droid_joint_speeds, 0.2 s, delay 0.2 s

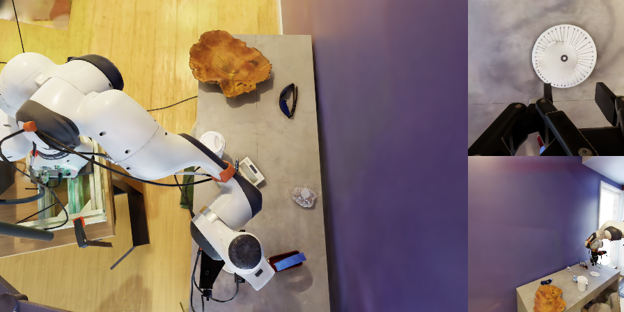R joints -17 36 -29 -97 20 128 -42, 496 -451 121, -2 -1 -100, 20 98 -1, 49. Camera 475 -472 1192, 6 29 -95, 98 -18 0

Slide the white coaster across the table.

[0.01, -0.01, 0.00, -0.02, -0.01, 0.02, 0.00, 0.44]
